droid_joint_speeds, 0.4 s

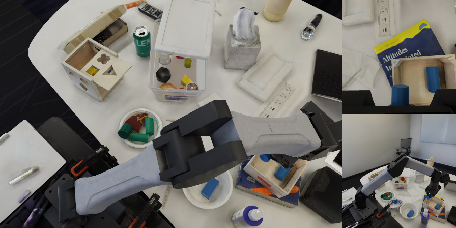R joints -37 146 119 -49 -20 -27, 431 -269 157, 40 14 -91, -8 -98 -19, 26. Camera 77 -204 836, 35 29 -89, 65 -76 1

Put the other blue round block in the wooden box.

[0.01, 0.51, 0.47, -0.04, 0.01, -0.03, 0.84]
